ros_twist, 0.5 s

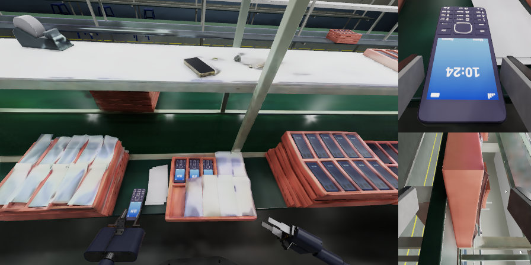R 325 -311 22, 54 84 0, 0 0 100, 68. L 384 270 53, 86 -6 -50, -6 -100 1, 56. Camera 203 37 754, 67 -8 -74, -6 -100 5

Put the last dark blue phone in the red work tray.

right_twist: {linear: {x: 0.000, y: 0.000, z: 0.000}, angular: {x: 0.00, y: 0.00, z: 0.00}}
right_gripper: {position: 0.067}
left_twist: {linear: {x: -0.001, y: 0.002, z: 0.058}, angular: {x: 0.00, y: 0.00, z: 0.00}}
left_gripper: {position: 0.051}
